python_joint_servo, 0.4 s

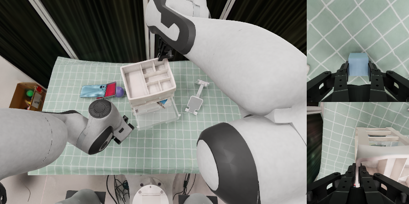R joints 9 23 3 -95 16 115 31, 629 -62 247, -9 26 -96, -95 -31 0, 5. L joints 5 5 -24 -163 9 167 57, 333 126 41, 0 0 -100, -78 63 0, 31. Camera 166 -40 848, 38 0 -93, 3 -100 1
right.servo_j([0.159, 0.397, 0.054, -1.657, 0.282, 2.003, 0.547])
right.gripper.move(0.005)
left.servo_j([0.094, 0.080, -0.411, -2.851, 0.154, 2.917, 0.999])
left.gripper.move(0.031)

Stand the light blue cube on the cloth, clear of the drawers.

right.gripper.move(0.000)
left.servo_j([0.088, 0.093, -0.399, -2.849, 0.180, 2.926, 0.971])
left.gripper.move(0.062)
